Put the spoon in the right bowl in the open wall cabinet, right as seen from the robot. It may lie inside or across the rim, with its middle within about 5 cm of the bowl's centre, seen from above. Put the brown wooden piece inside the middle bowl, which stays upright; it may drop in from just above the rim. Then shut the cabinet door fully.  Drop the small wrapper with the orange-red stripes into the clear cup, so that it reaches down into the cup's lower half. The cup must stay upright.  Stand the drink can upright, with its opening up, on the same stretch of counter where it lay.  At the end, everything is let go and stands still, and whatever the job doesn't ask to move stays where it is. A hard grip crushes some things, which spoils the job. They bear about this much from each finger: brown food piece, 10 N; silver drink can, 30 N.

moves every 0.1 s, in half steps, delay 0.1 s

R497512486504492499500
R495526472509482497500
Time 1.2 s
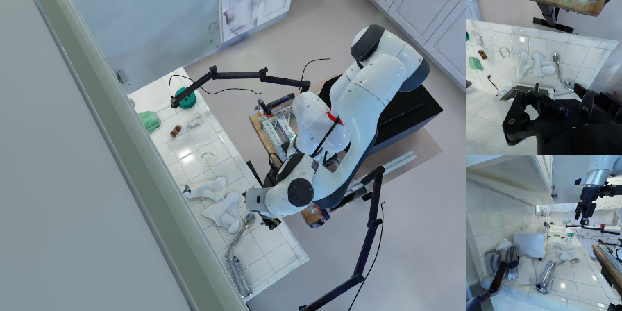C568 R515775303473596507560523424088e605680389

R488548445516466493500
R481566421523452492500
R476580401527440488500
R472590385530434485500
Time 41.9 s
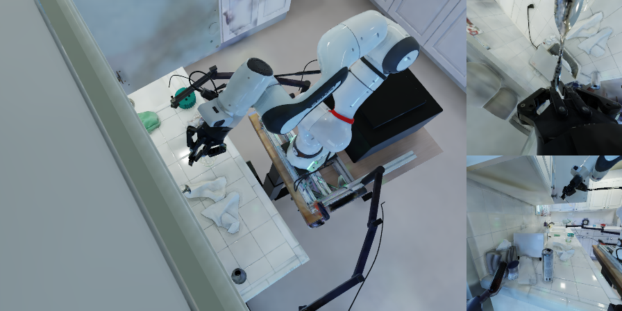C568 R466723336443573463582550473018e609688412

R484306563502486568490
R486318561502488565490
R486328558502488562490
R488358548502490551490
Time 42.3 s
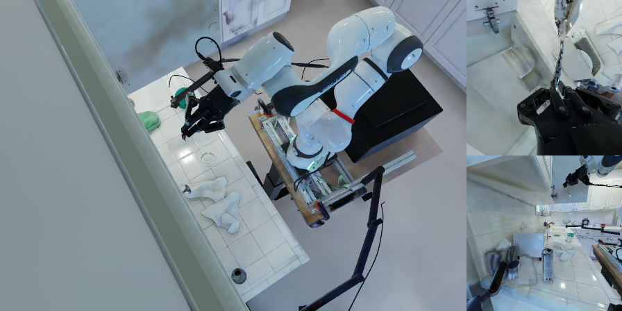C568 R464700344426554459566571475018e615694417

R490382538502492542490
R493420521504492527490
R496446510504494518490
R496462504505494511490
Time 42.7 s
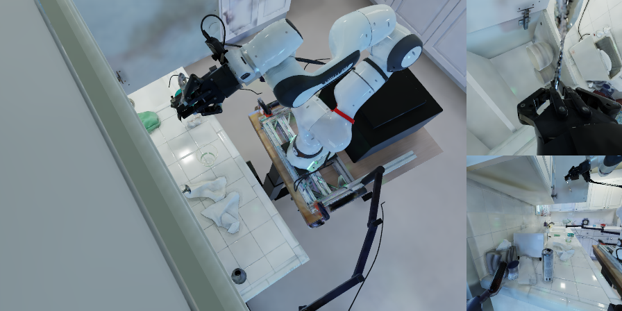C568 R463684350418537458550583476018e617697420

R497468503504494510490
R496470504503496509490
R496470504503496509490
R497476506503496506490
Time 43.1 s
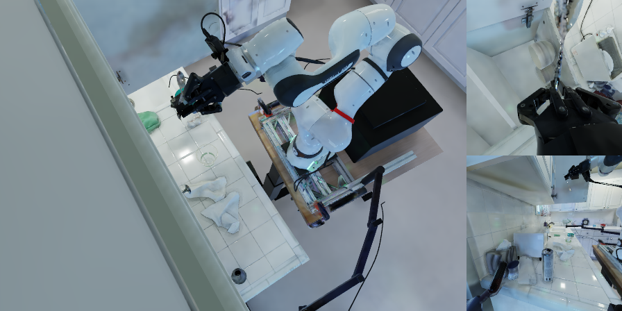C568 R463682350417536457548584477018e617697421

R497484503
R500492500
hold
hold
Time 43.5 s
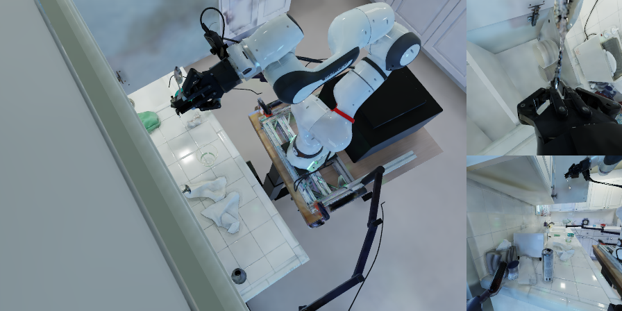C568 R462679351417534456546586479018e616697421

R501504499
R500504500
R500504500
R500504500
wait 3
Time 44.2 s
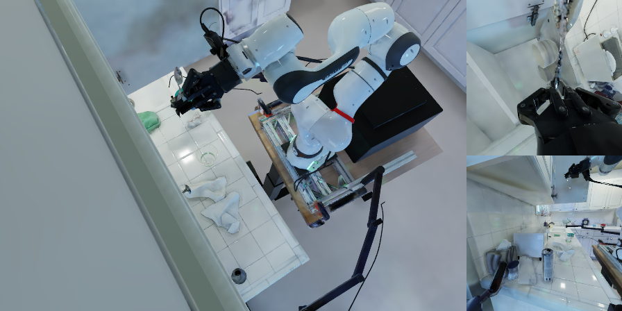C568 R463680350417534456547586478018e616697421

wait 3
R485494484501500501490
R471490470503500503490
R443478438504498507490
R418468410505496511490
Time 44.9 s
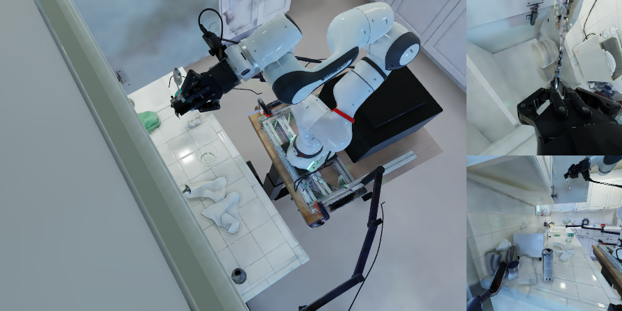C568 R461680349417535456547586479018e614695420

R390458384507496513490
R372454368508496514490
R359456366508496514490
R352460371508496514490
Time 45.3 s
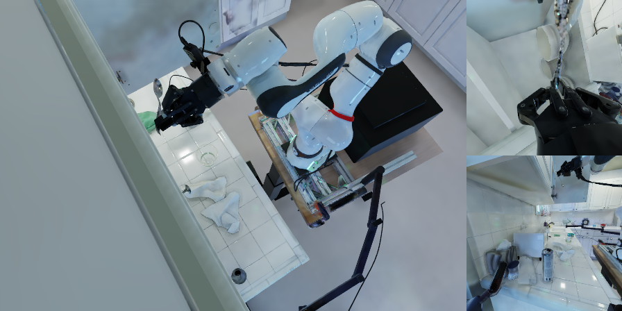C568 R450676334417533454544588484018e601686413

R350470386505498511490
R350478403501500510490
R355488420498502507490
R360494430497504506490
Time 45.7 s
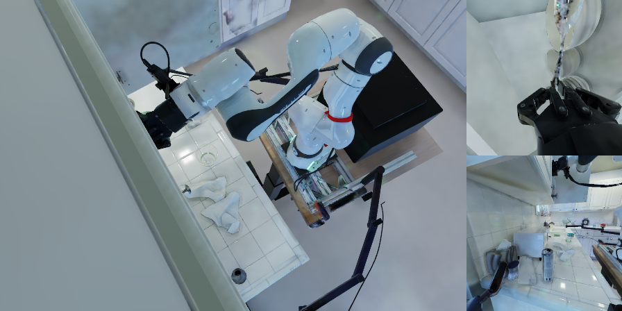C568 R430674318418532453542590488018e581677400

R379500459486508500490
R397506480476514495490
R421510510463518488490
R437516530455522485490
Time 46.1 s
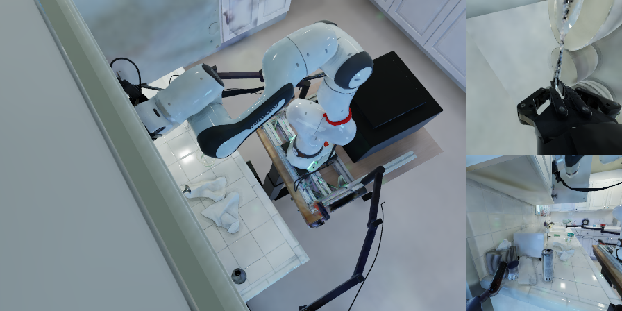C568 R414677311417532454545587479018e567676389

R448518542451524481490
R456522546447524479490
R463520542449522479490
R466518536454522481490
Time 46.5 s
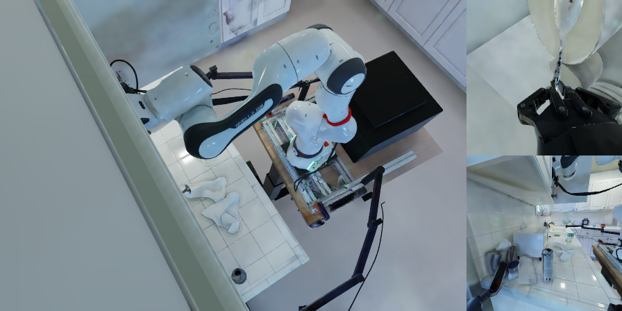C568 R406682317416531455551575457018e563676386

R476508524468516487490
R484500513480512494490
R490498504487508498525
R493498501492506500525
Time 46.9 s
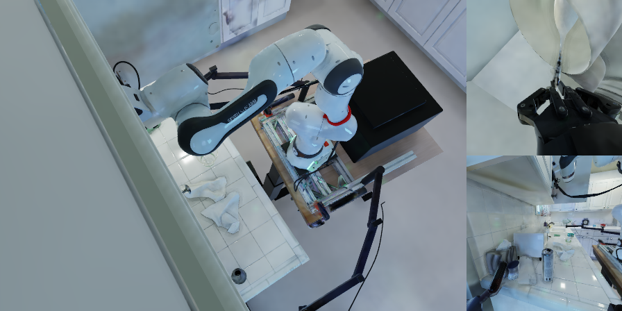C568 R404684321416530456553564444018e562676386

R494498503493506501525
R494498503494506500516
R496498504494504500507
R496500504
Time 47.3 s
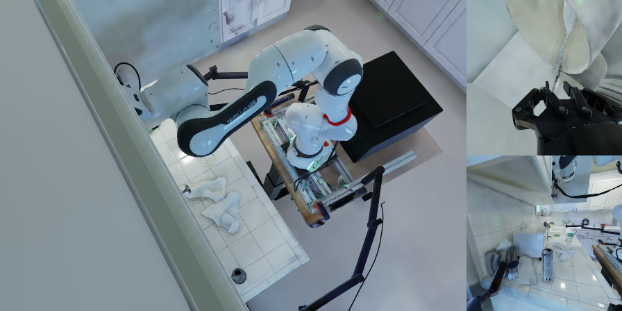C568 R403683320415529456552563442043e561676386

R499498504
hold
hold
hold
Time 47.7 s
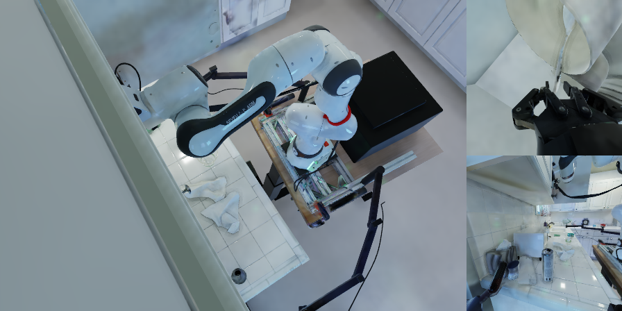C568 R403684321415529457551562440043e561676386

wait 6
R520494509
R537488517
R570482535
R600482548
R633486563
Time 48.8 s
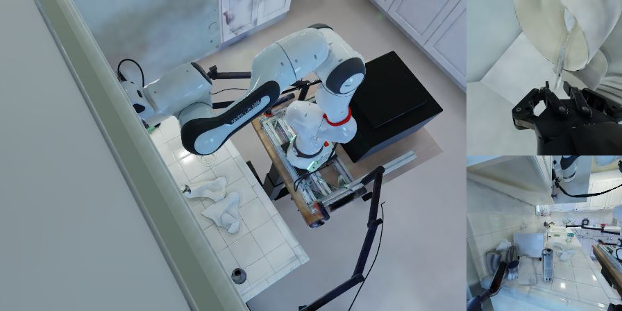C568 R406680323414528458550563440043e565676388

R657492570
R679504577
R690514580501496496500
R693526589507496493500
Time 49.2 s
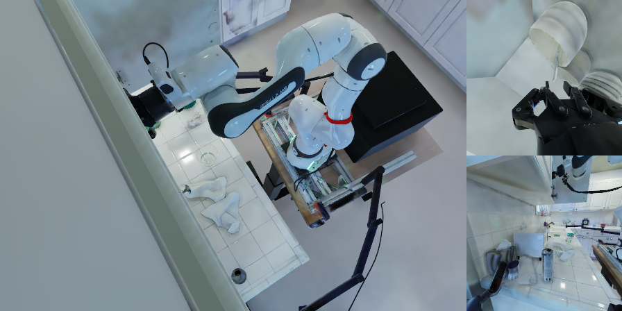C568 R423676333413527458549562439043e582677399

R690534595510494490500
R678542609516494485460
R668546616521492482460
R652550628530492476461
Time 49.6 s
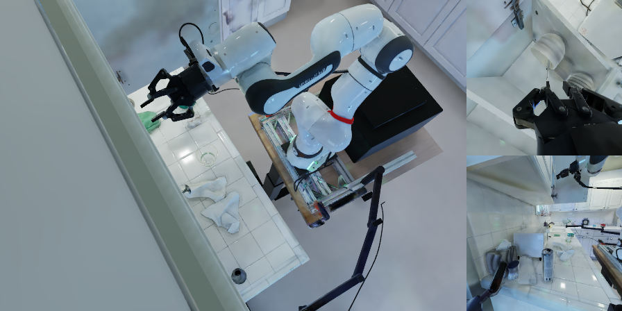C568 R446677348415532458553562442035e605686410

R640552635537490475470
R622554643544488471480
R608556649547486468490
R597552651549486467500
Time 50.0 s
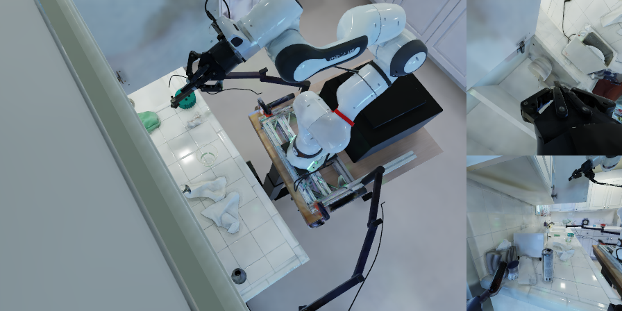C568 R466683368423550462563563455001e622698416

R590546653550486465500
R586542654550486465500
R583538654550484465500
R580534654543478475500
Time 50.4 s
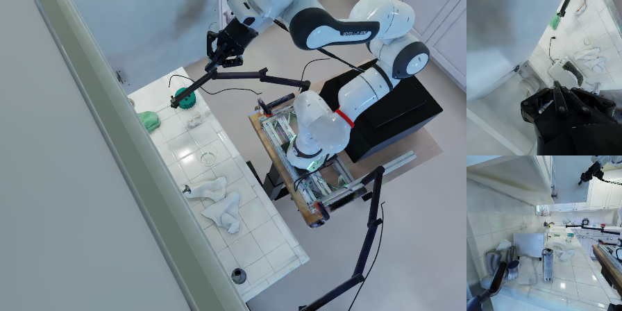C568 R481690391435571472576559473001e627704418

R577532657536472482500
R574528659521462496500
R574524659510452507500
R554520654500444517500
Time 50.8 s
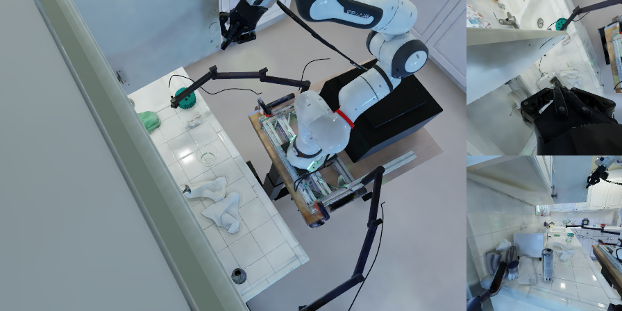C568 R491694415444580477583555492001e628707421

R535520642493440521500
R488520629491442520500
R449522617493444515500
R417516592496448510500
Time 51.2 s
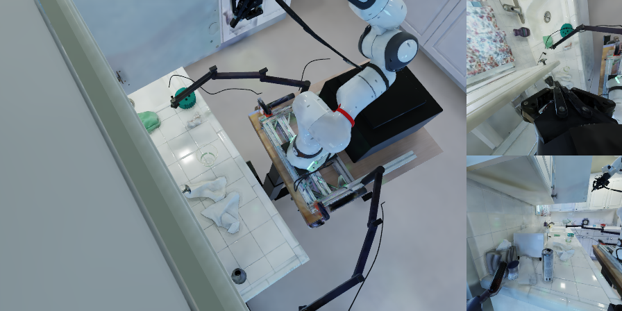C568 R496698439445574461577563510001e625716433

R400508572498452507500
R399488534501448504500
R405474506504446501500
R424462482507448502500
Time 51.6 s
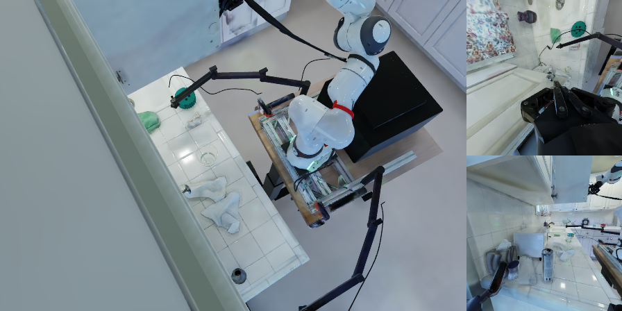C568 R482702448453569445570567524001e606718447

R438454471508454500500
R465460478508468500500
R489468491507482502500
R504476501506490503500
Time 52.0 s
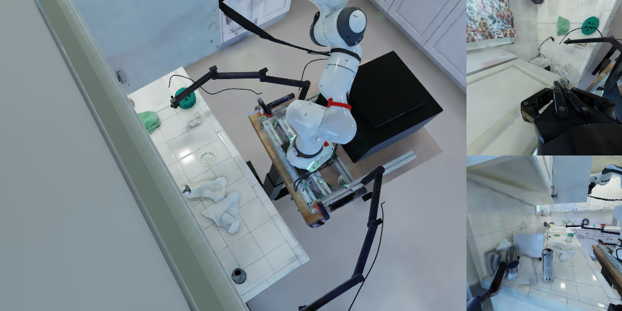C568 R472699444465570438564566538001e588716451

R514482506504494501500
R513486504501494501500
R511490500501494501500
R507492499
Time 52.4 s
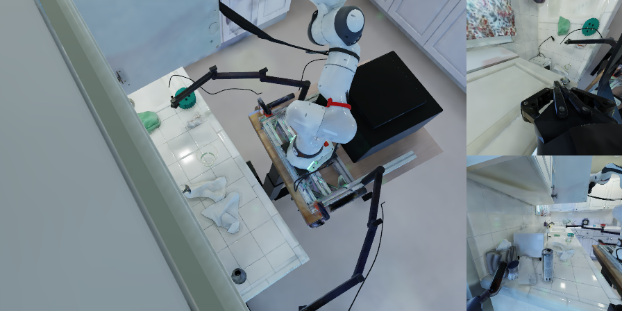C568 R472697444466570437563567541001e586714450

R504496499
hold
hold
hold
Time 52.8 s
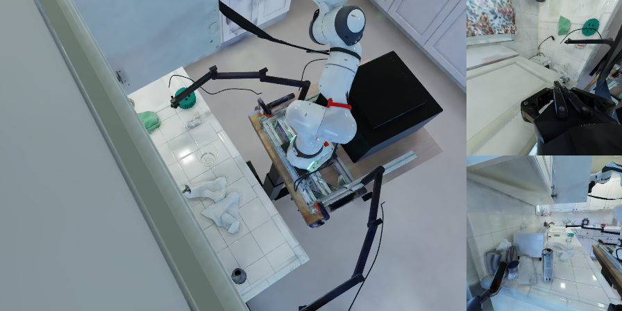C568 R473696444467571438562566542001e586712449

hold
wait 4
R507500487
R513500476
R529500452
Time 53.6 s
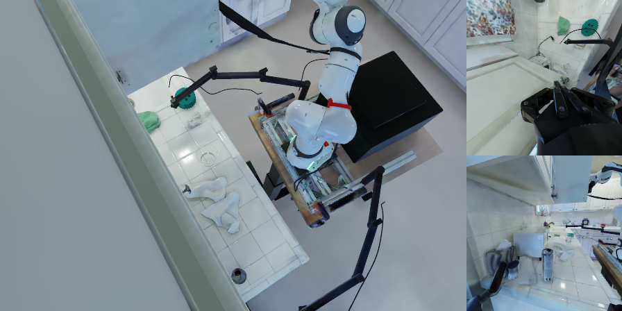C568 R473696444467571438562566542001e586711449

R541500433500504500500
R554500409499510501500
R558500393499516501500
R557502386497516503500
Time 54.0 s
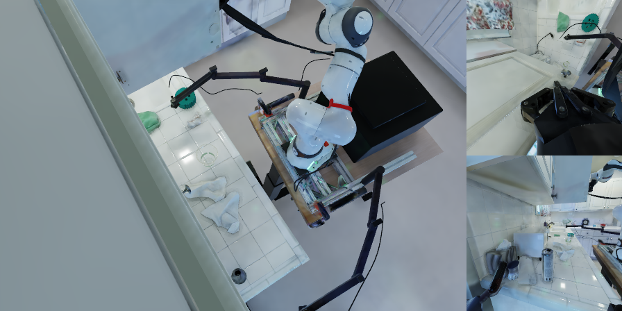C568 R478696437467572439563565543001e593711447

R554502383494516503500
R548502380494516503500
R543502380493516504500
R537502383493516504500
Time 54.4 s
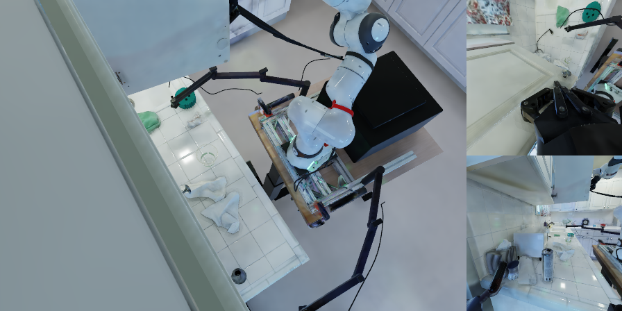C568 R484696425465573442565564541001e604712444

R533502387494516506500
R530502384494516506500
R527500379494518506500
R523500380496518504500
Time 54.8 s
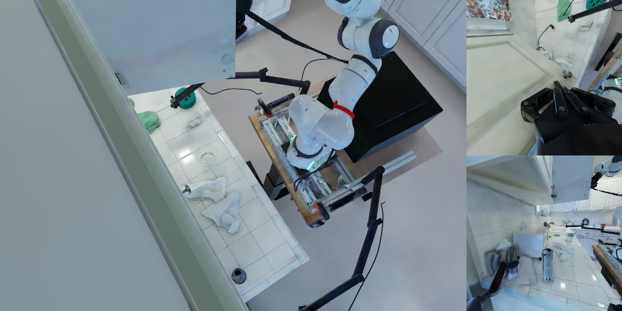C568 R489697408461573444568564536001e613715441

R520500383496518504500
R513500384496518504500
R509498386496518504500
R504498384496518504500
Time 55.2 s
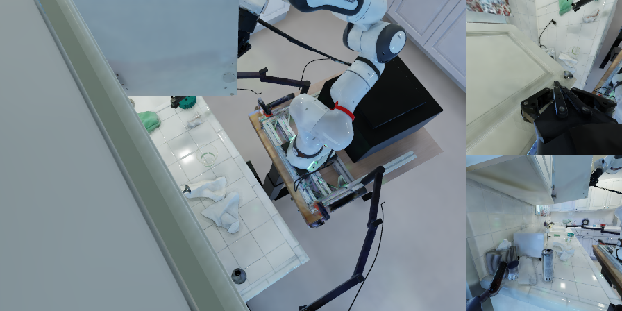C568 R490697393458573446570564532001e617715439

R502498384496518504500
R496498390496518504500
R490498395497518503500
R480498394499518504500
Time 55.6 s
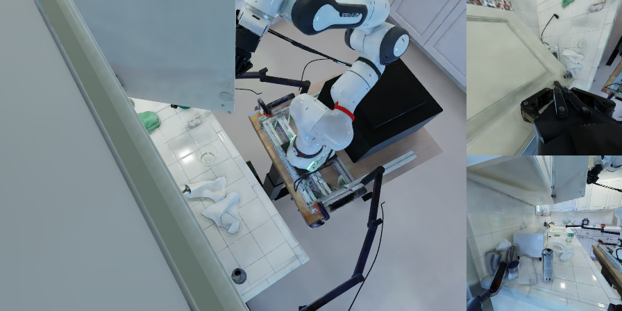C568 R490697377454572448571565527001e618713437

R473498389499518504500
R469498393499518504500
R467498398500518503500
R459496395500518503500
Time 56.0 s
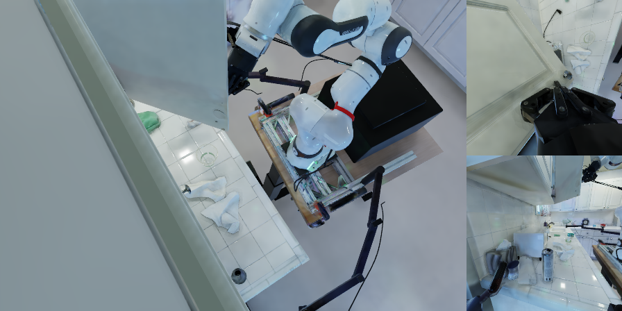C568 R486697363451572451572565523001e617708433

R453494389500518503500
R445492386497518503500
R439492383497518503500
R438492393497516503500
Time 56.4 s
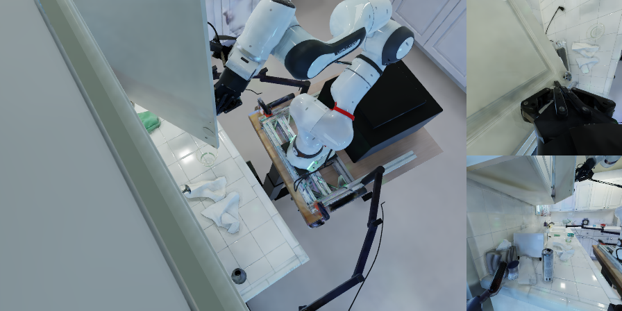C568 R479698350447572455574565518001e613699427

R438488396499516504500
R434488397499514504500
R436488406499514504500
R442484420499512504500
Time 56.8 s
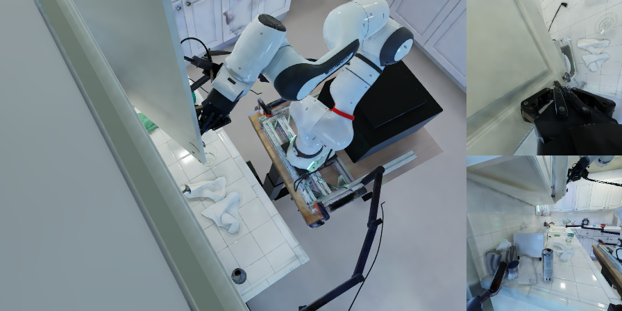C568 R471699338445572458575565513001e606691420

R450478431499510504500
R458476440496510504500
R465474444496508504500
R471474447496508504500
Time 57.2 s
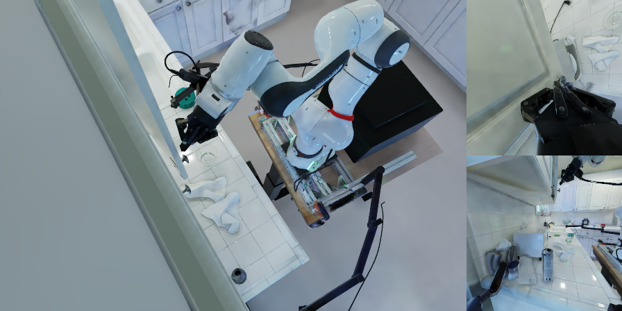C568 R462700331443573462576564510001e599685413

R474474450497508506500
R478474452497508506500
R479476453497506506500
R488476462497504506500
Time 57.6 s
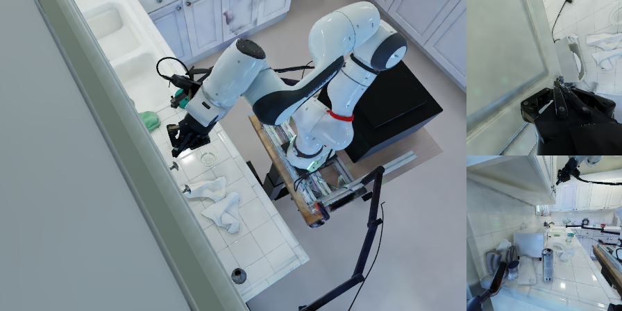C568 R457700326442573463576564508001e595682408

R496476470497504506500
R505476476494502506500
R509476477494502506500
R510476479494502506500
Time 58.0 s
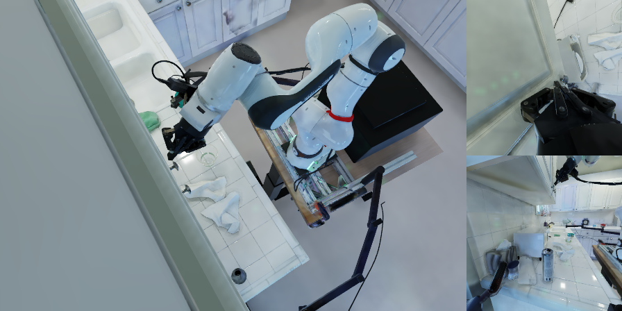C568 R455700325442573464576564507001e593680406

R512478480494502506500
R512482483
R511488489
R509494497
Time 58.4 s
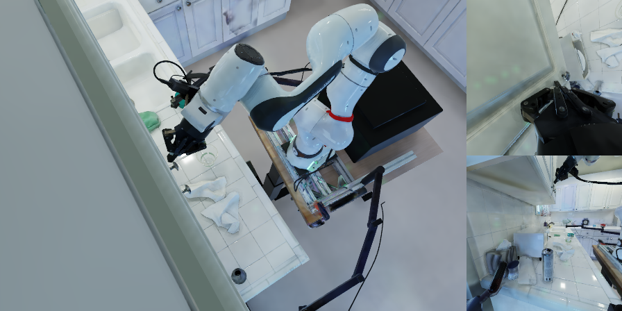C568 R455697322441571463575566505001e593680406

R506498503
R503500506
R501502504
R501506504
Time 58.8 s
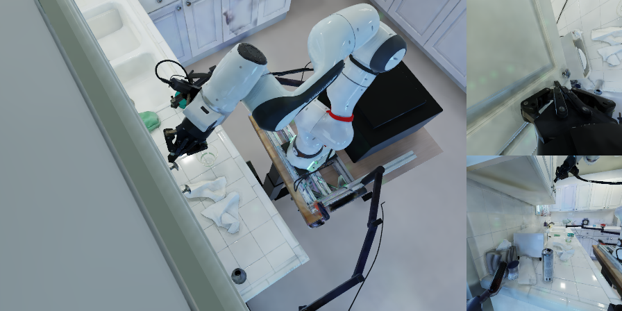C568 R456696322440571463575566505001e594680406

R501506501
R501506501
R501504501
hold
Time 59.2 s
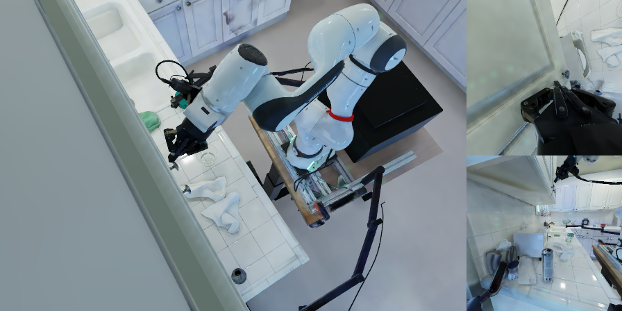C568 R456697322440571463575566505001e594681407

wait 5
R517504512
R535506522
R560520545501504499500
R580532565503508497500
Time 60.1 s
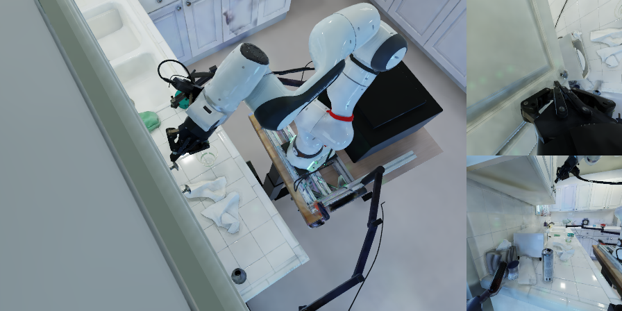C568 R458697323440571463575566505001e596682408

R574562584506518494500
R561584597510526493500
R531614604514538489500
R504634605517546486500
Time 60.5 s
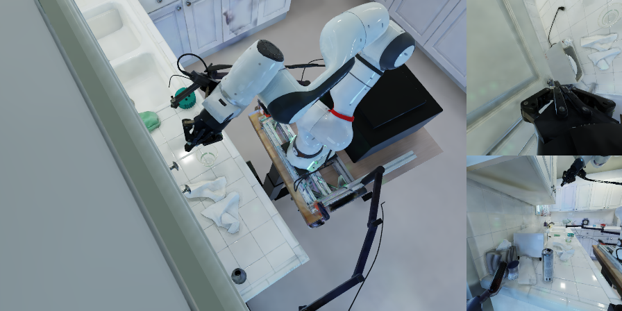C568 R466705334439573469576564500001e605687413

R484644604519552485500
R472646603519556485500
R463644603519558485500
R459644601519558488500
